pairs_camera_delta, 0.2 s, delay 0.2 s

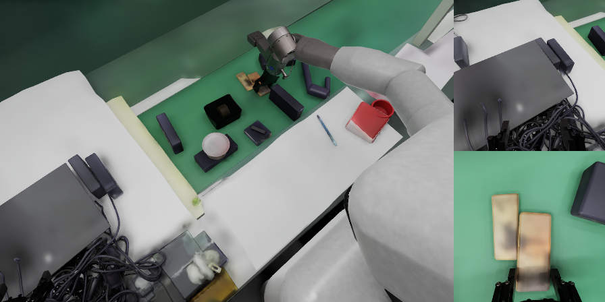R 137 -241 1059, -12 26 96, 89 -41 22, 49. L -377 249 523, -25 -40 88, 96 -24 16, 70. Camera 841, 0 -46 -89

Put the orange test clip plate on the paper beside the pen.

R: position x=+1 y=-8 z=-19 rotation rx=+0.2 ry=-0.5 rz=-1.0 grip=-42
